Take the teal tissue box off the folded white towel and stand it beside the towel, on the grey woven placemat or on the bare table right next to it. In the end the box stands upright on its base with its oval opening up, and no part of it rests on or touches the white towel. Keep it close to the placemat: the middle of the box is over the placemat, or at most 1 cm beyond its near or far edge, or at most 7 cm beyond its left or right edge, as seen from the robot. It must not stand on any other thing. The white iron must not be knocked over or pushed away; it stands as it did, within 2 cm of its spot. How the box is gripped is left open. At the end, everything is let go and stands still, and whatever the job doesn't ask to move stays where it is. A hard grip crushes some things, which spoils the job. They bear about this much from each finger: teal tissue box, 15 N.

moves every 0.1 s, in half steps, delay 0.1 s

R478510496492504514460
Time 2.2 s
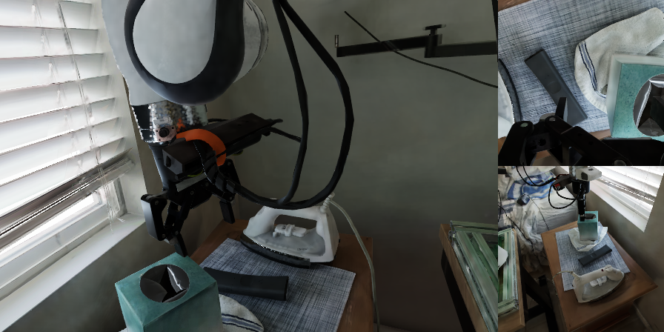C520 R481567348512599502430510430087e555421319

R457518494485508528460
R450524491477510538462
R457526496474510544472
R475518503483506532482
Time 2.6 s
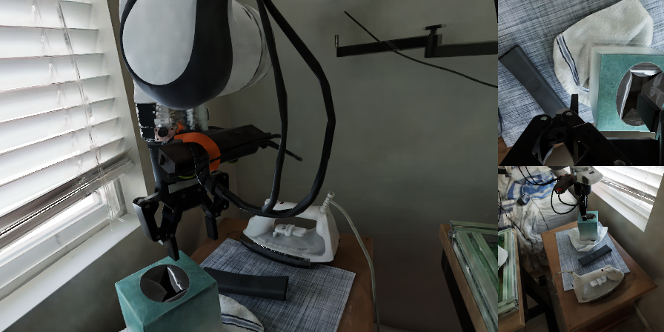C520 R475569346498600494426495433060e554422320

R491510507491502518491
R499502504497500507500
hold
hold
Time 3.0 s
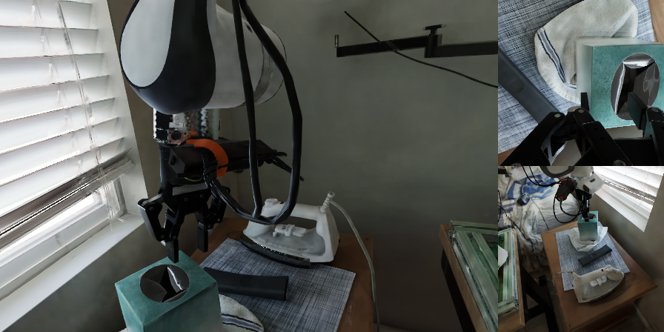C520 R473571347489599489425484436046e553423322

hold
hold
R503498503
R504498501
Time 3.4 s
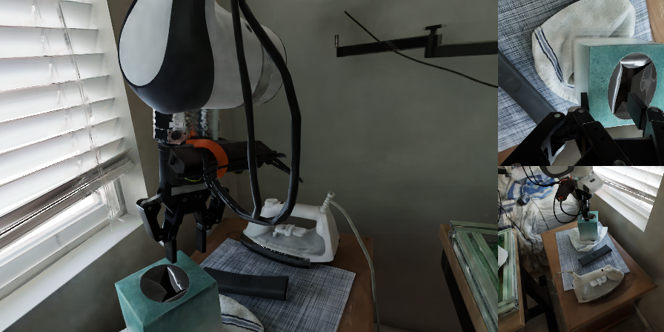C520 R472571347488599488425483436046e553423322

hold
hold
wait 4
R498520499
R496544500
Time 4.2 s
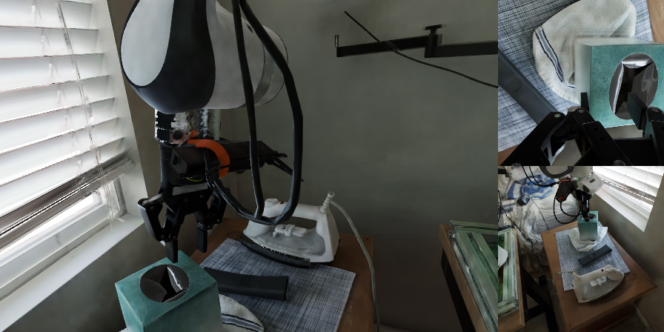C520 R472571347487599488426483435046e553423323

R496562500
R493578502
R492574503
R490564505
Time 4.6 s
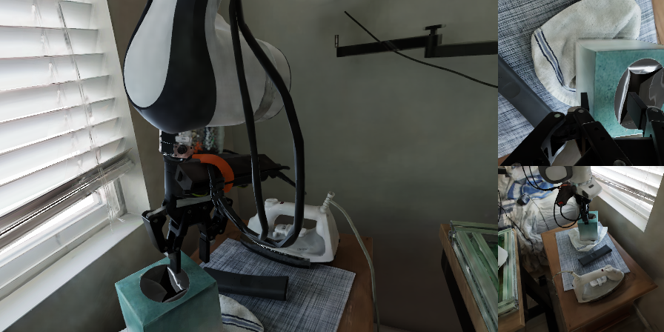C520 R473577346487598489426483436046e550425324

R484544507500500500482
R483530506500500500482
R483520506500500500485
R485516505498500499495
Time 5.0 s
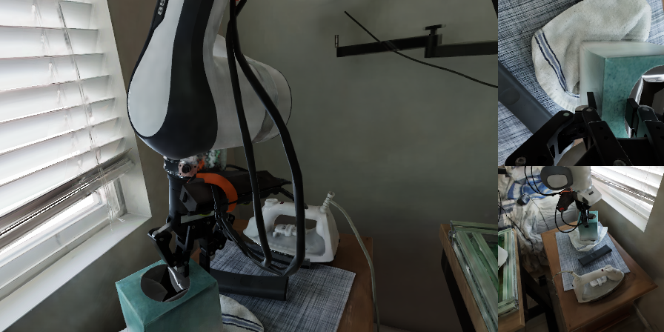C520 R474582346487599489425483436030e546428326

R485516505
R485516505
R488506504
R491496501
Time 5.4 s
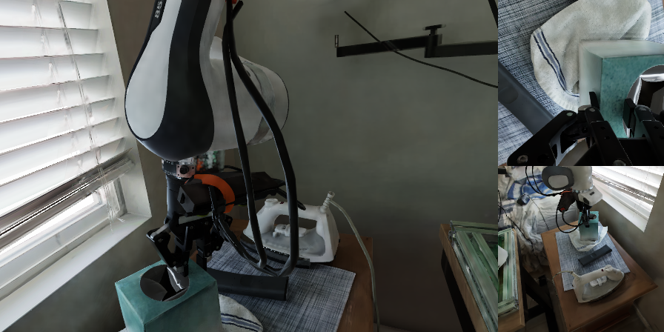C520 R472582347487599489425483436028e545428326

R498478499
R503462499
R514442497
R525426497
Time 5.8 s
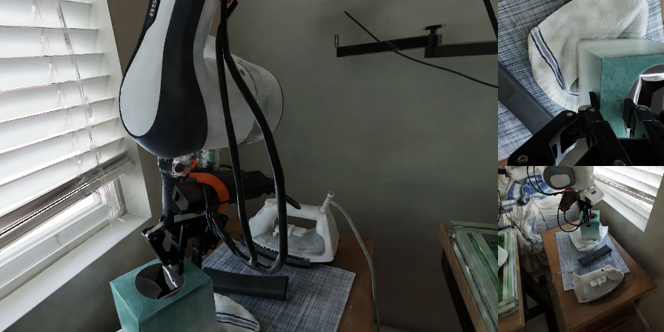C520 R470581347486598489426482436028e546428326

R527434498
R530450499
R531468497
R529482496
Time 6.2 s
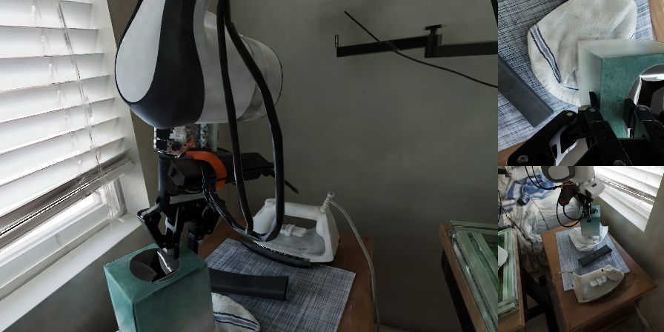C520 R470574347485598488426481435028e550425324

R527486496
R525486497
R520486497
R512486496
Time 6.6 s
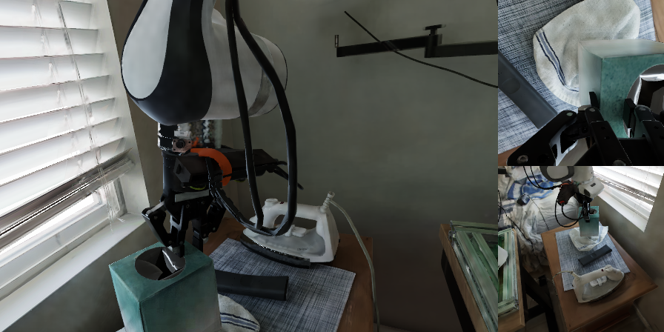C520 R473574348487598488426482435028e552424324

R505490493
R500496494
hold
R497504501
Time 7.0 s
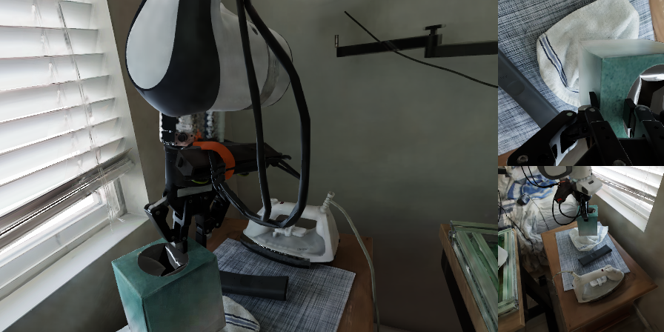C520 R474572347488599488425483436028e554423323

R499504504
R499504504
R497504503
R497504501
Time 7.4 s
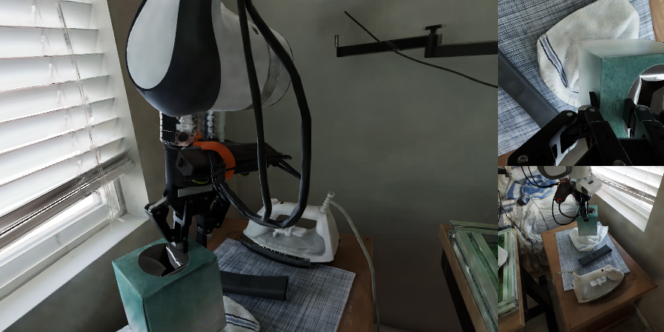C520 R474572347488599488425483436028e554423322

R497504501
R497504501
R497504501
R518504503500488500500
R540504503500476500500
R580504505500466500500
R612500509499462502500
R641490508499460504500
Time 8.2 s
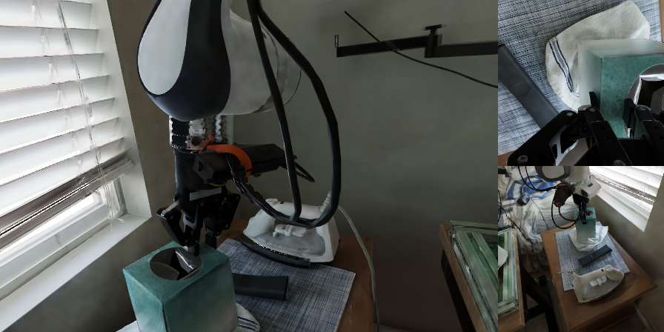C520 R480574347490599487432484428028e555422323

R655482505500460506500
R663478501500460506500
R665480500502458507500
R646494499502458507500
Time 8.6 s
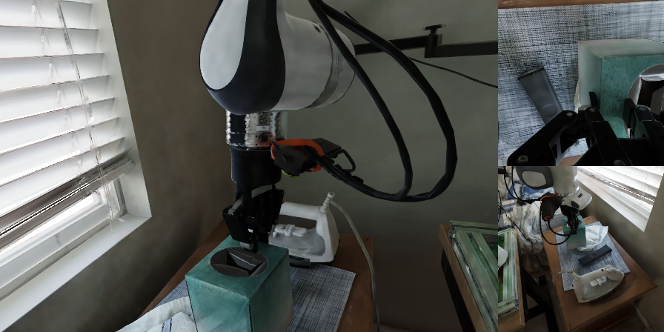C520 R502575349494599484447483417028e563419322

R626510502502460507500
R588520504503470508500
R559526508504482506500
R531518510504490506500
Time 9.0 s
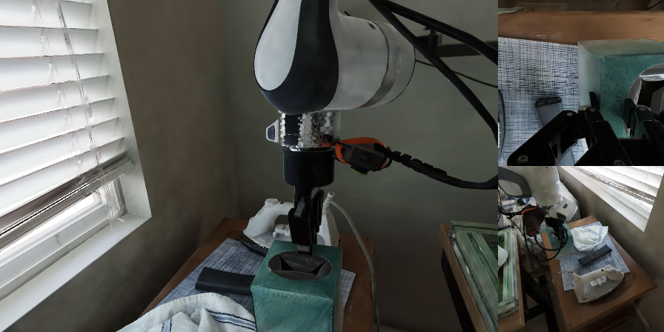C520 R520577348496598482463482409028e570417321

R515510512505494504500
R506506513505496504500
R501502513
R502502511
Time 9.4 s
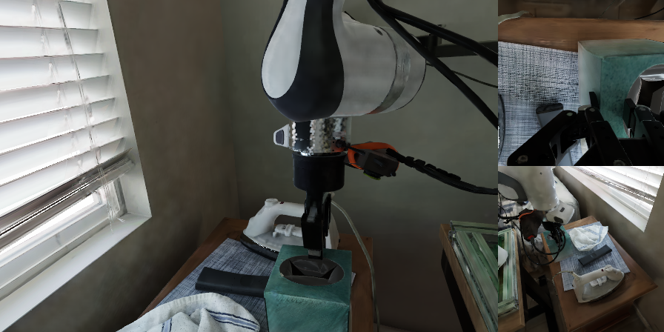C520 R522579348496598482466482408028e569417321

R502502511
R503502510
R502502505
hold
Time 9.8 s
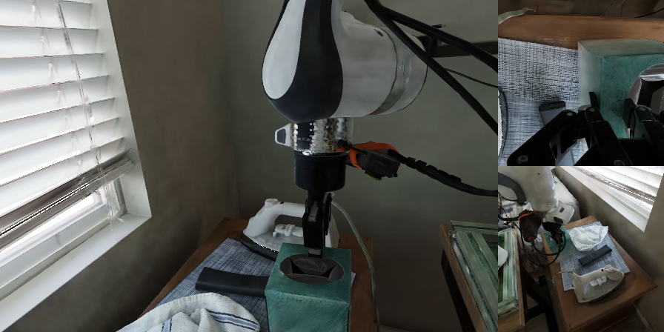C520 R523579349495599484466483407028e569417321

hold
hold
hold
R498514499
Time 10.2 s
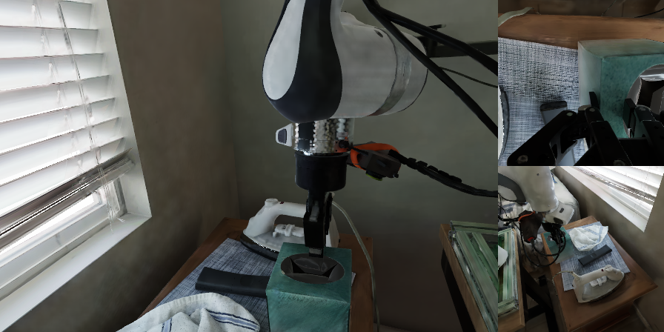C520 R523579349495599484467483407028e569417321

R498530499
R500540500
R497546501
R494542504
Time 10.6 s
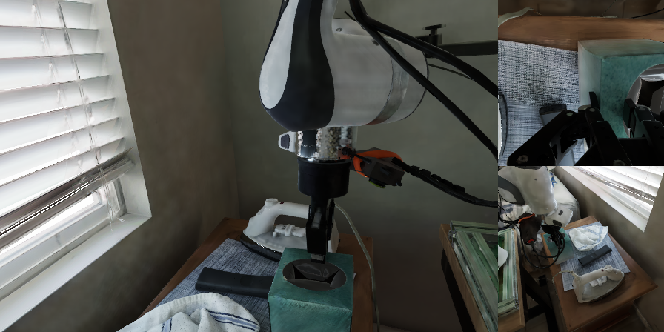C520 R524582349494599485466484407028e566418323

R489536506
R489524506
R487514506
R487508506497500501518
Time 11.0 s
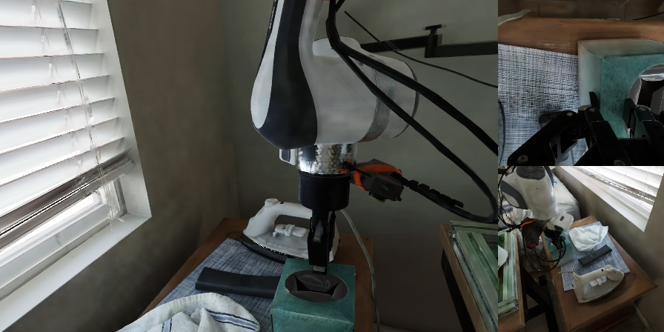C520 R524587349495599484467484407028e560421326

R487504506499500502518
R487504506499500502515
R490506505497500501506
R492488503
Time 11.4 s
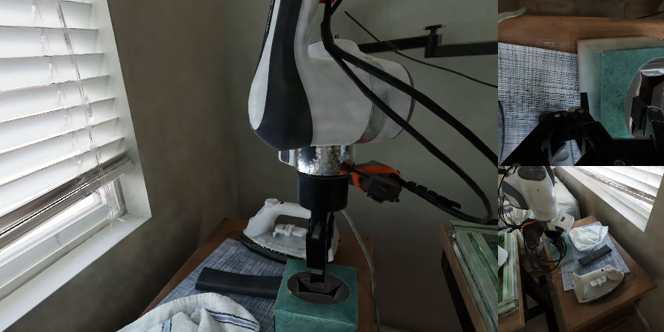C520 R523587349495599484467483407046e560421327

R497470503
R500440504
R505410504
R511392511
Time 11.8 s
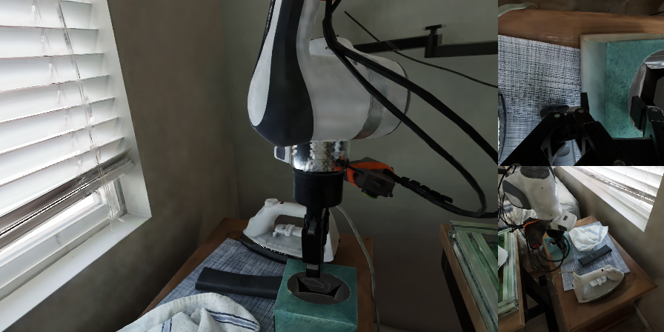C520 R522585351495599484468483407046e562420326

R519384512
R523410501
R524440492
R525468486
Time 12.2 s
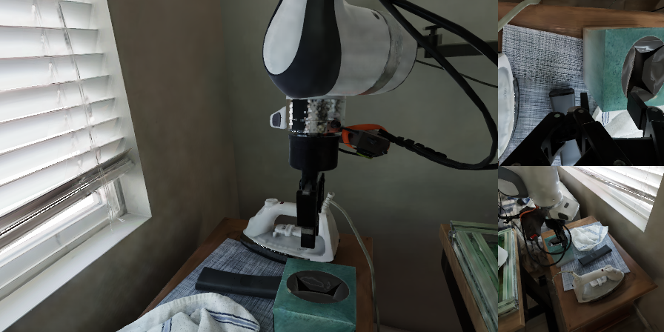C520 R521573355494598484469483407046e574415320

R522484483
R521490485500504496500
R518490486500504496500
R513488488
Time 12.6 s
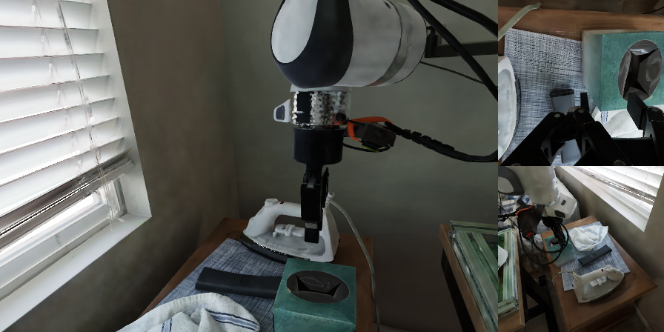C520 R523571355494599484468483407046e578415318

R507488492
R502492494
R497496497
R497500497
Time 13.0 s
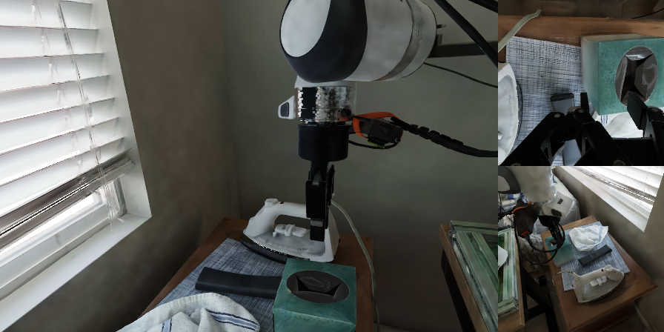C520 R525569354495599484466483407046e581414316

R496502499
R498504499
R499504502
R499504502
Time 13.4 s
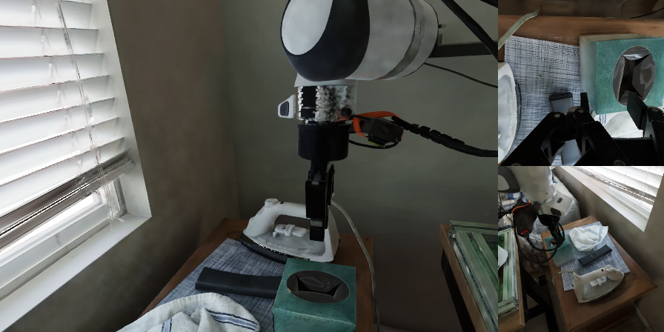C520 R524569353495599484466483407046e581414315

R499504502
R499504502
R499504502
R499504502
R499504502
R499504502
R499502504
R497502503
R497500503
R496500505
R496500505
R497500503
hold
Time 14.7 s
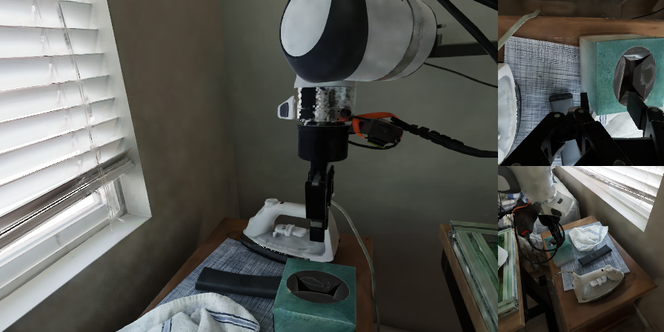C520 R524570353495599484466483407046e581414316

hold
hold
hold
hold
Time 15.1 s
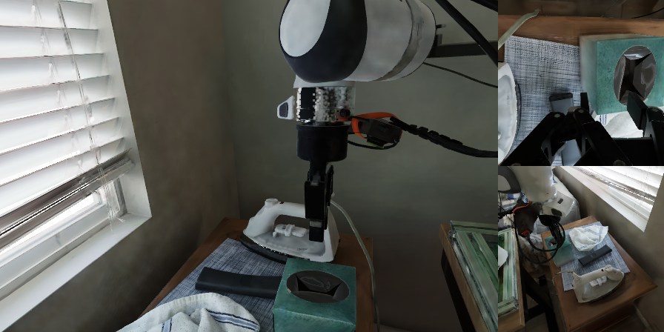C520 R524570353495599484466483407046e581414316

done
